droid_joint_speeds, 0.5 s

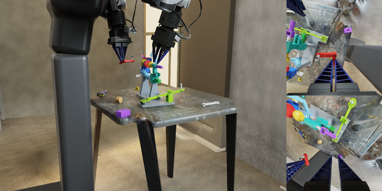R joints -63 -52 51 -101 -90 90 -56, 309 -114 219, -17 25 -95, 39 -87 -30, 20. L joints -72 43 -72 -141 61 81 49, 186 -1 219, 6 -31 -95, -95 -30 4, 8. Camera -218 -1180 325, 39 90 -22, 92 -40 0

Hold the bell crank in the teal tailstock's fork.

[-0.07, 0.10, 0.09, 0.06, -0.01, 0.12, 0.75, 0.82, 0.03, 0.26, -0.06, -0.14, -0.16, -0.34, 0.69, 1.00]
